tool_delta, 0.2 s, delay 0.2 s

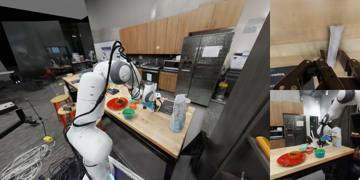R 167 600 749, 18 97 17, -68 0 74, 34. Camera 614, -2 43 90, 100 6 0

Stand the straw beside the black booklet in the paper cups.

R500501500500500500497
